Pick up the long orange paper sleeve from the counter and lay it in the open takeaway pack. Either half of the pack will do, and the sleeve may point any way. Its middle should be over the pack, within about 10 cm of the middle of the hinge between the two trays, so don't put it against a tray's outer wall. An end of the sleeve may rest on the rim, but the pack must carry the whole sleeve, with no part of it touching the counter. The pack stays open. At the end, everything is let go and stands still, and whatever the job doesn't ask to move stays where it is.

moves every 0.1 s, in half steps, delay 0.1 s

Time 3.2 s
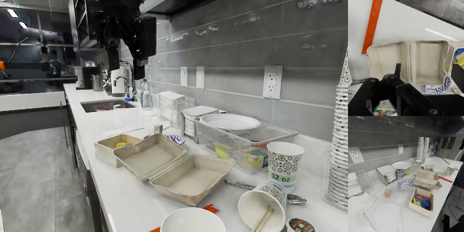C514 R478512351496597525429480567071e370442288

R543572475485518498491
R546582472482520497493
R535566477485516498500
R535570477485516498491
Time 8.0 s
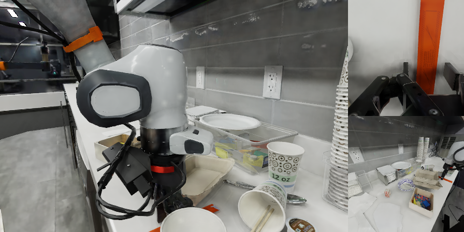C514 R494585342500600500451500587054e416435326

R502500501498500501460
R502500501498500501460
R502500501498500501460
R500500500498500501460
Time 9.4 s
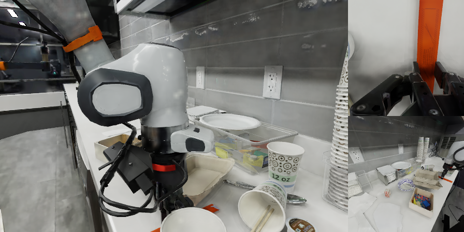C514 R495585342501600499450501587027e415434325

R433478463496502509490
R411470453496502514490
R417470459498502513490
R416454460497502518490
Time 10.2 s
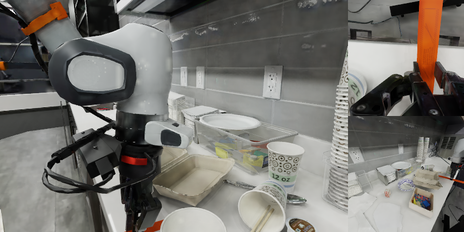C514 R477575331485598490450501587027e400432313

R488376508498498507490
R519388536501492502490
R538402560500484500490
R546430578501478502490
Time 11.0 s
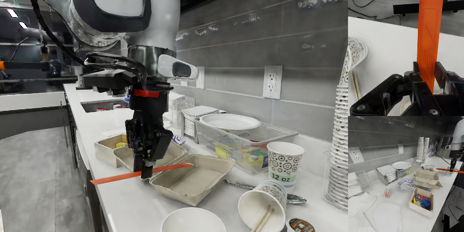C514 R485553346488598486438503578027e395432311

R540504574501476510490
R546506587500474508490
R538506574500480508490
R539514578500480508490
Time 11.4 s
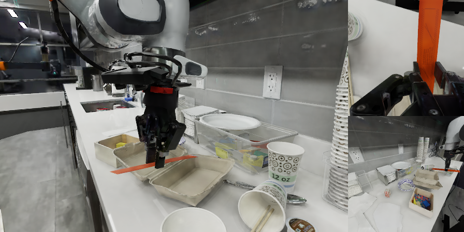C514 R490554355488598484430504572027e402432318

R542520580502478508490
R546524587502476508490
R537520570504480505490
R537524569504484505490
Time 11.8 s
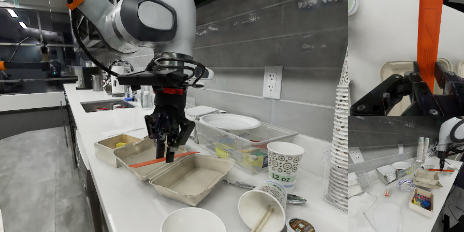C514 R494556363488598482424503565027e408433324

R535526563504488505490
R535526563506490505490
R532526559505492503490
R528522552505492503490
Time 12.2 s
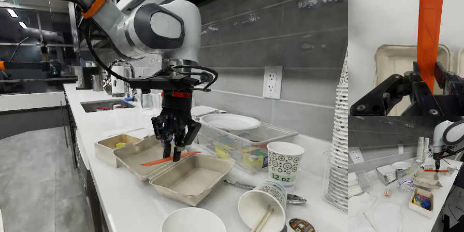C514 R498559370489597481422503562027e414435331

R521522544505494503490
R517520539505496503490
R516520535507496502490
R516520535507496502490
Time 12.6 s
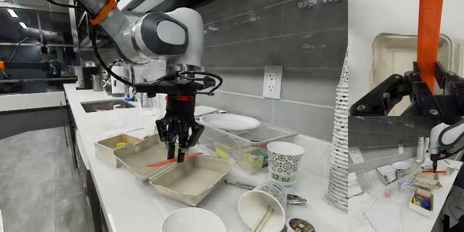C514 R499562373489597480421503562027e416436334

R514520533507496504490
R514520533507496504490
R513516530505496503490
R510512528505496503490
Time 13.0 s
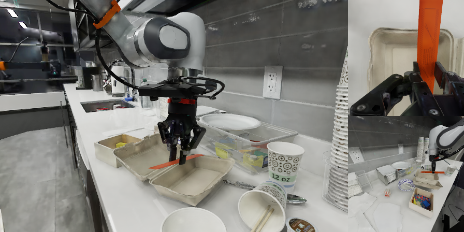C514 R500564374489597481421503561027e418437336

R507508525505498503490
R507506523507498502490
R506504521507498502490
R506504521507498502490
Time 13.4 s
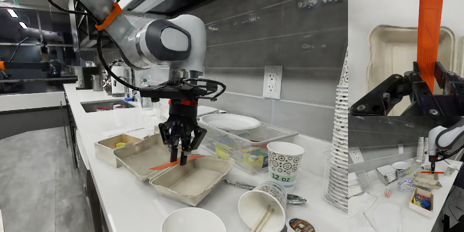C514 R501564375488597481421503561027e419437337

R505504517505498503490
R505504511
R504504505
hold
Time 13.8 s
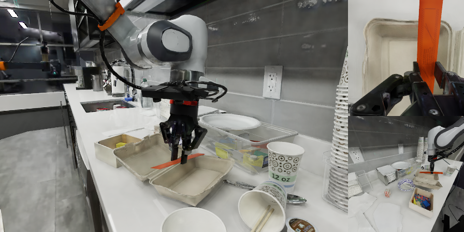C514 R501565378488598483420501561027e419437338

hold
hold
hold
hold
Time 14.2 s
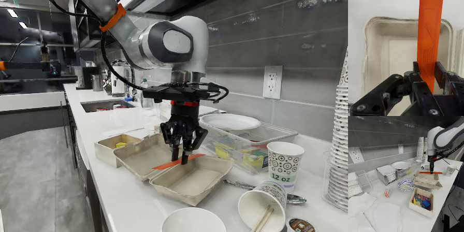C514 R502565377487598483420500561027e420438338

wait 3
R501520496500502500490
R504542493500506500490
R504554493
R502560491
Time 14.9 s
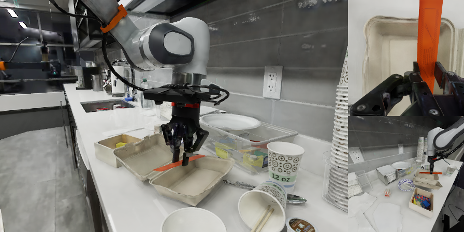C514 R502568377487598483421500562027e421439339

R498550494
R497538497
R495522497
R495512497
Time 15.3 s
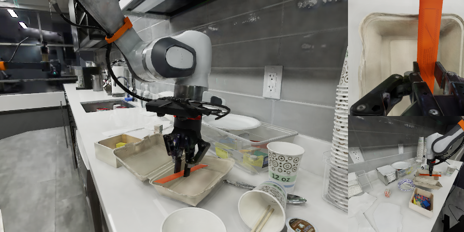C514 R503574377487598483422500563027e424440342

R495506497502500499518
R495506497502500499518
R493506498502500499518
R493506498500500500511
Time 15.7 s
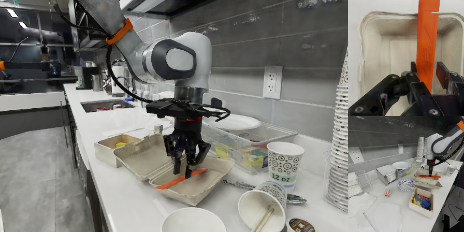C514 R503574377487598483422500563044e424440342

R493504498
R496500499
hold
hold
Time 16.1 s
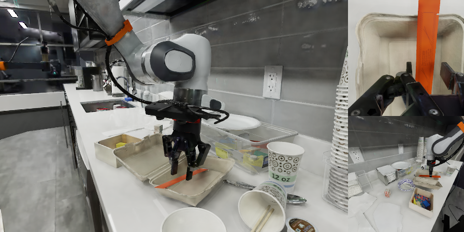C514 R502575376487598483422500563045e423440341

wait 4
R500448500
R500400500
R498354499
R496326495
R495366491
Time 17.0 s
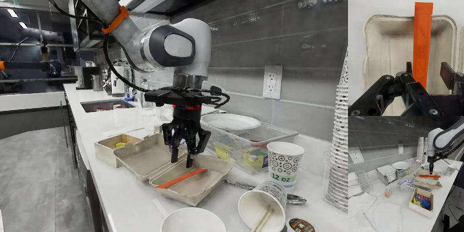C514 R503560378487598486422499562045e419437337

R497420488
R496468487492502502500
R498496486490502503500
R499502488490502503500
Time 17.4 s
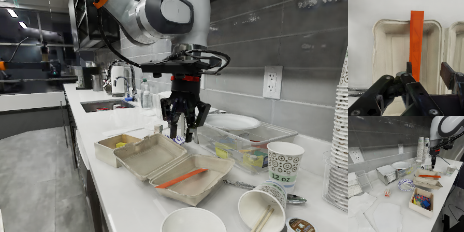C514 R502550378488599488422499562045e414435332

R501502487490502503500
R502502491492502502500
R505500496494502500500
R508498500
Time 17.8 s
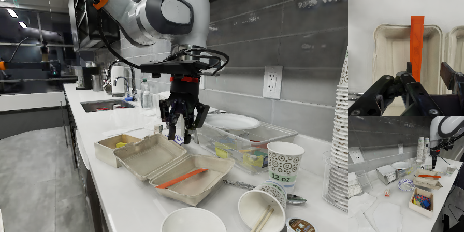C514 R501550376487598484422500562045e414435332

R508496500
R506498500
hold
hold
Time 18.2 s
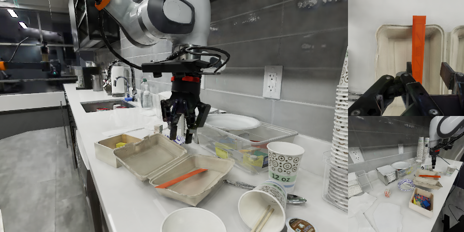C514 R502550376487598483422501563045e415435333

hold
hold
hold
hold
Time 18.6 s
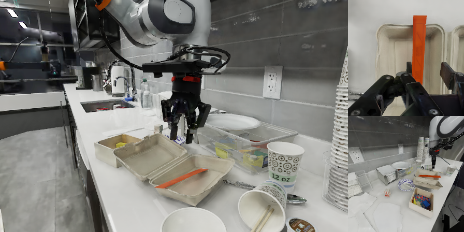C514 R503550376487598483422501563045e415435333

hold
hold
hold
hold
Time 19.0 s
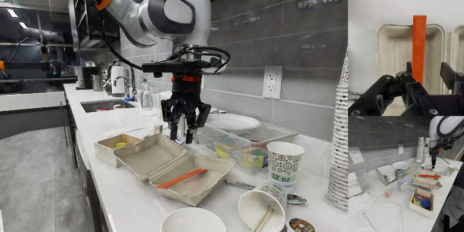C514 R503550376487598483422501563045e415435333

hold
hold
hold
hold
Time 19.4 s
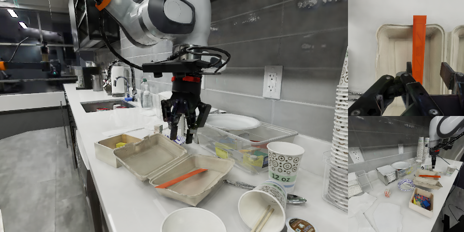C514 R503550376487598483422501563045e415435333

done
